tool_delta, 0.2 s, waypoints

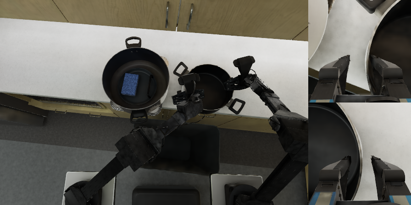R 366 883 326, -11 92 38, 97 2 23, 34. L 116 883 275, -16 83 54, 97 3 24, 35. Camera 970, -3 97 25, 100 3 0

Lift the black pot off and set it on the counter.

R500496501501500500501 L496501500499499501501
